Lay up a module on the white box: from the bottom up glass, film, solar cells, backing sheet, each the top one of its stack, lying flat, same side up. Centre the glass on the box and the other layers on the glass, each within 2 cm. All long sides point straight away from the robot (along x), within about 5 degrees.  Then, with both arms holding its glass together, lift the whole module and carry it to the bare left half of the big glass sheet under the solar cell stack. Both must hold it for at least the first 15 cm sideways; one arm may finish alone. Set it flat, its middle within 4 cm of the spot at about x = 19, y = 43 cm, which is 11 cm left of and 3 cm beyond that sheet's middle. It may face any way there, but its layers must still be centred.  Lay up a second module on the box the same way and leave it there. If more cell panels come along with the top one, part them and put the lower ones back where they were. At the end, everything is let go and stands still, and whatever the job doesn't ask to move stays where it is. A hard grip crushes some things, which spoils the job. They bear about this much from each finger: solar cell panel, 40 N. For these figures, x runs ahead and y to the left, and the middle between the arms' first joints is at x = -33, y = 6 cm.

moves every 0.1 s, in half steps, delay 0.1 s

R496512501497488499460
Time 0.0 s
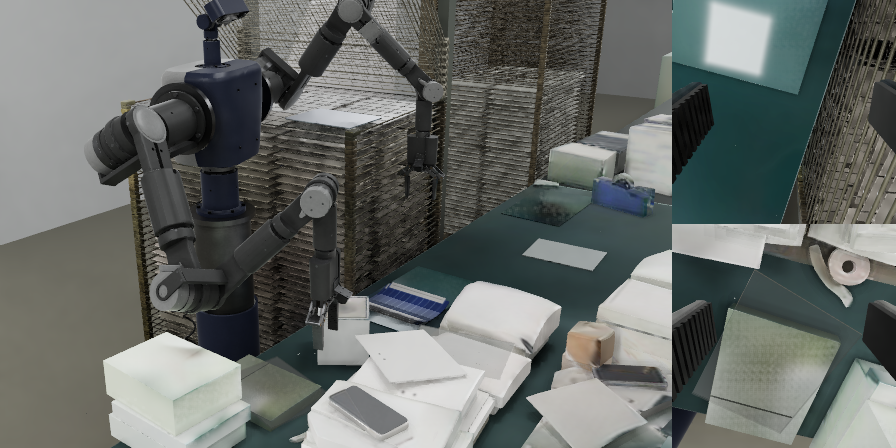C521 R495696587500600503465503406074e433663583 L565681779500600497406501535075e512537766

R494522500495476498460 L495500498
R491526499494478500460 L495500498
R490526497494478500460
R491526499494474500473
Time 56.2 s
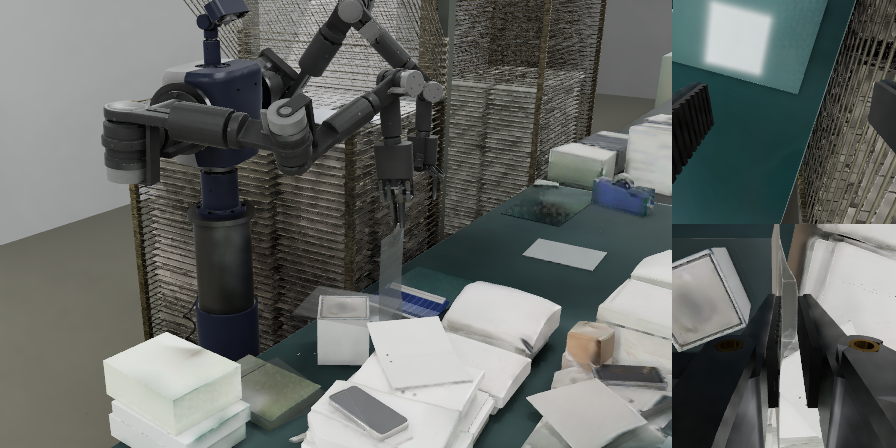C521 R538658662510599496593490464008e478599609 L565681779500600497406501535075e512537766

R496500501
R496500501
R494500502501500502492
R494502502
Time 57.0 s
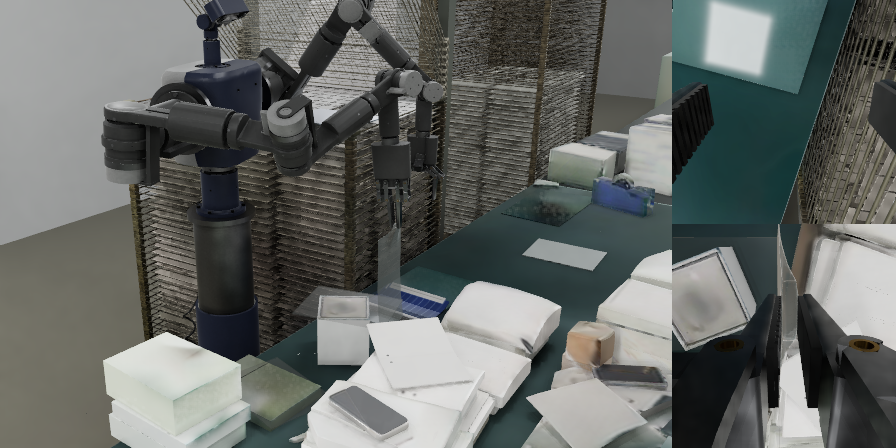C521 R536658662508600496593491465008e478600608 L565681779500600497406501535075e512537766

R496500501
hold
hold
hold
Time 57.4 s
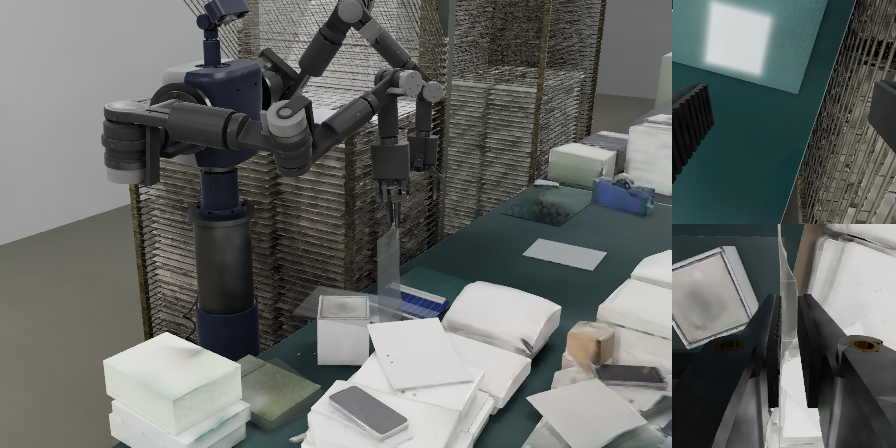C521 R535658663508600496593491465008e478600608 L565681779500600497406501535075e512537766

hold
R491508503509500497492
R481514507519500493492
R481518501519500493492
R480516499511500496492
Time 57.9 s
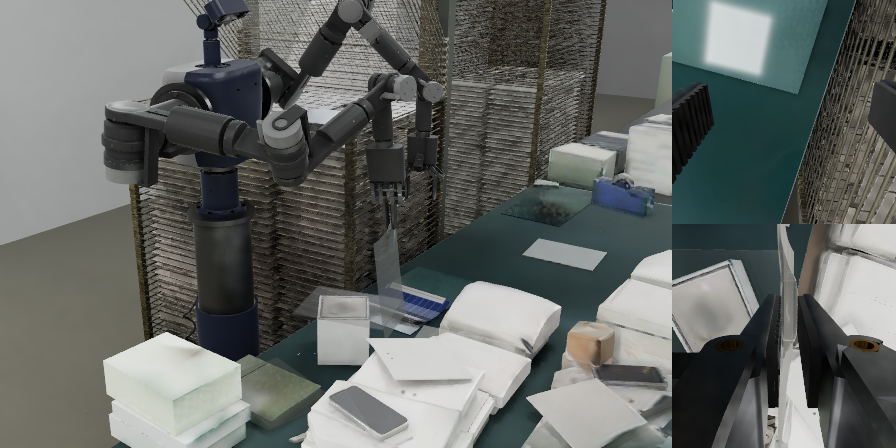C521 R533659664511599505593491465008e476604602 L565681779500600497406501535075e512537766

R475514503
R475512507
R476512509
R476512509502498499492
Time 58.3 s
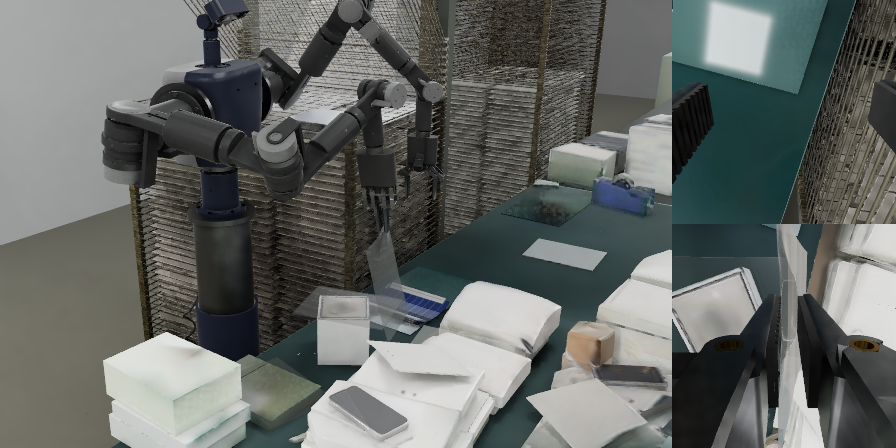C521 R528662665512599508593491464008e474609598 L565681779500600497406501535075e512537766

R476512509
R475512507
R474512510
R474510510
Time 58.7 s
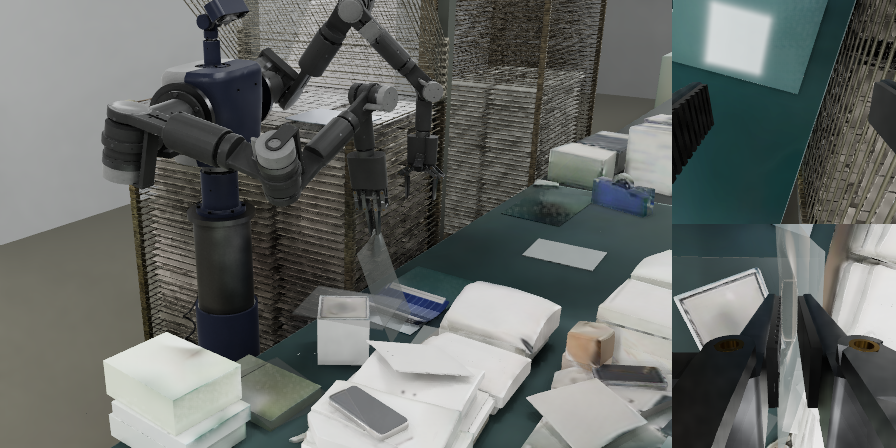C521 R523664667513599509593491465008e473611596 L565681779500600497406501535075e512537766

R476510509
R483508506
R481512507
R477514508e496522501
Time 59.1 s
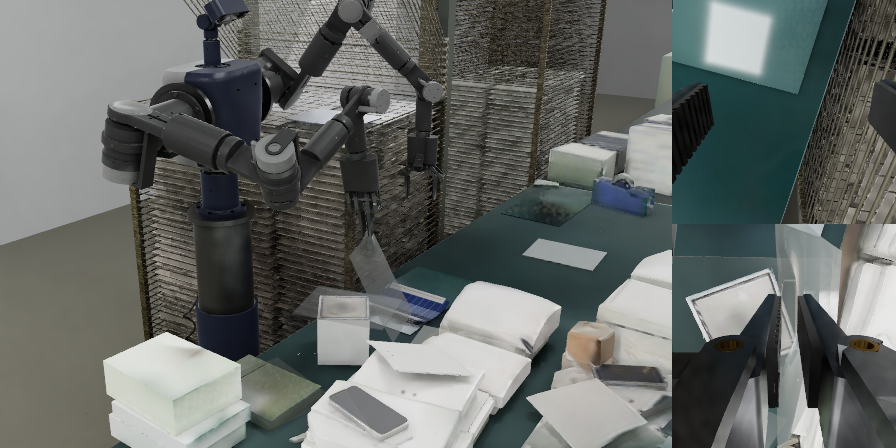C521 R519666669513599509593491465008e472614596 L565681779500600497406501535075e512537766

R477516508
R476516511
R476516509
R483512506
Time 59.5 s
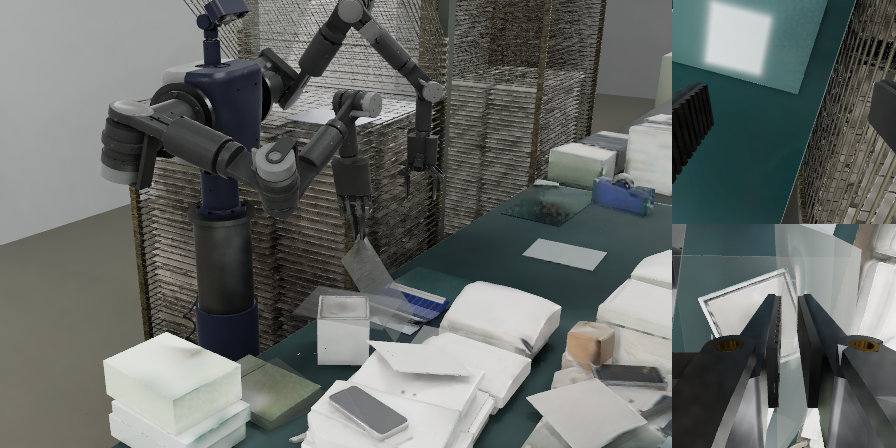C521 R514669671513599509593491465008e472617596 L565681779500600497406501535075e512537766

R485514506
R483516506
R479520508
R479520508
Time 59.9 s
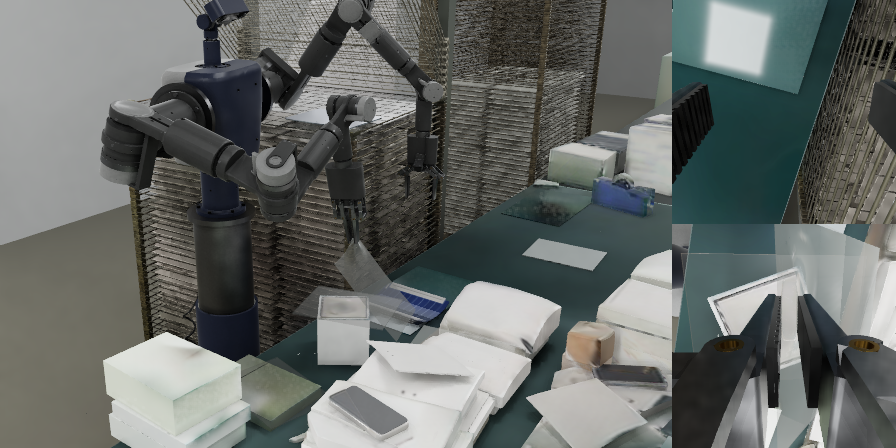C521 R511671672512599509593491465008e471619596 L565681779500600497406501535075e512537766

R479520508
R485516506
R483516506
R481518505e495502493
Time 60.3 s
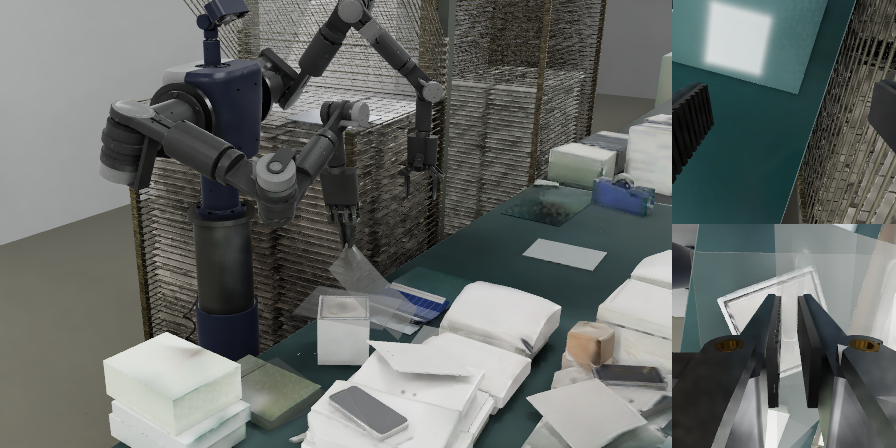C521 R507675674512599509593491465008e470622595 L565681779500600497406501535075e512537766

R479520508e495500493
R481520505
R481520505
R485514506
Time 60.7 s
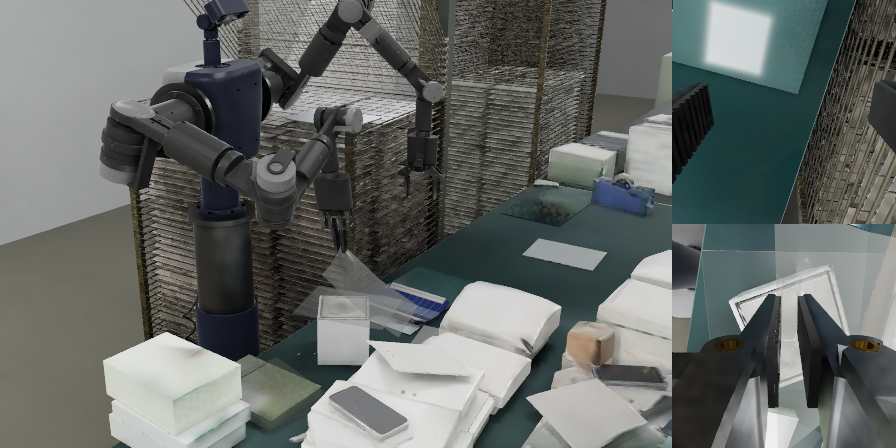C521 R503679675513599509593491465008e469623595 L565681779500600497406501535075e512537766

R485514506
R483520506
R479522508e496500495
R479522508e498496494
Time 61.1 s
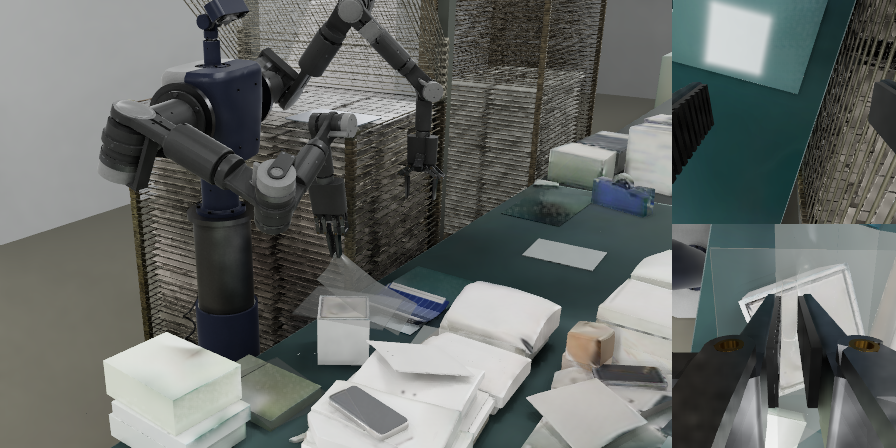C521 R499683676512599509593492465008e468626595 L565681779500600497406501535075e512537766

R482520504
R490512502
R489514504
R485520506
